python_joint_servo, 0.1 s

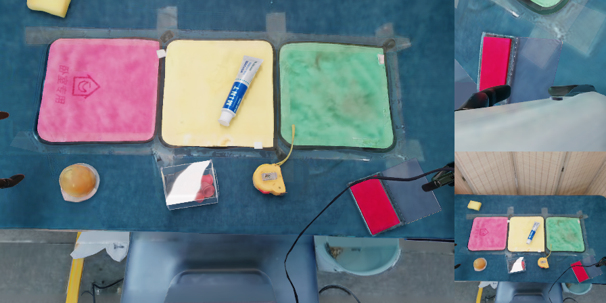R joints 59 -60 -23 -85 51 14 -43, 301 -465 53, 0 57 -82, 45 -73 -51, 46, tips -11 90 131, -22 127 149, -26 80 94, -40 82 78, -56 83 70. L joints -4 -64 -5 -103 85 86 8, 334 372 225, 48 -51 -71, 85 7 52, 101, tips 17 70 144, 29 160 145, 28 79 83, 42 83 73, 66 78 80. Camera 149 1 871, 27 -2 -96, -1 -100 1
right.servo_j([1.037, -1.041, -0.402, -1.483, 0.888, 0.249, -0.756])
right.gripper.move(0.046)
right.move_thumb(-0.011, 0.090, 0.131)
right.move_index(-0.022, 0.127, 0.149)
right.move_middle(-0.026, 0.080, 0.094)
right.move_ring(-0.040, 0.082, 0.078)
right.move_little(-0.056, 0.083, 0.070)
left.servo_j([-0.074, -1.118, -0.093, -1.805, 1.487, 1.497, 0.141])
left.gripper.move(0.101)
left.move_thumb(0.017, 0.070, 0.144)
left.move_index(0.029, 0.160, 0.145)
left.move_middle(0.028, 0.079, 0.083)
left.move_ring(0.042, 0.083, 0.073)
left.move_little(0.066, 0.078, 0.080)

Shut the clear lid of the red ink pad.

right.servo_j([0.983, -1.047, -0.351, -1.466, 0.813, 0.267, -0.745])
right.gripper.move(0.044)
right.move_index(-0.022, 0.127, 0.150)
